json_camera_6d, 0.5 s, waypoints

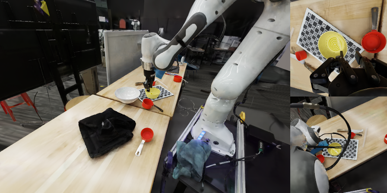R 31 -57 801, 4 70 71, -45 65 -62, 40. Camera 474, 8 -85 -52
{"arm": {"position": [0.031, -0.057, 0.801], "rotation": [0.892, 0.293, -0.343, -0.449, 0.646, -0.617], "gripper": 0.040}}

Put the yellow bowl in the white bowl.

{"arm": {"position": [0.034, -0.012, 0.845], "rotation": [0.892, 0.291, -0.345, -0.449, 0.645, -0.618], "gripper": 0.040}}
